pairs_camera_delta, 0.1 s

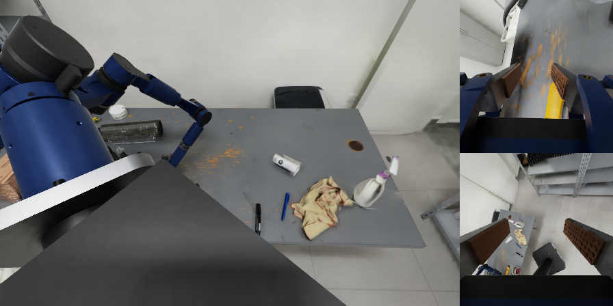R 574 187 -25, 38 14 92, 25 94 -25, 75. L -292 116 923, -59 78 19, -4 -26 96, 46. Base. Head 40 51. Camera 871, -1 -62 -78

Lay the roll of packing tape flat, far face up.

R: position x=+0 y=+0 z=+0 rotation rx=+0.0 ry=-0.1 rz=+0.0 | L: position x=+21 y=+30 z=-22 rotation rx=-10.3 ry=+7.1 rz=-4.4 grip=+1 | head pan=-0.1 tilt=+0.1
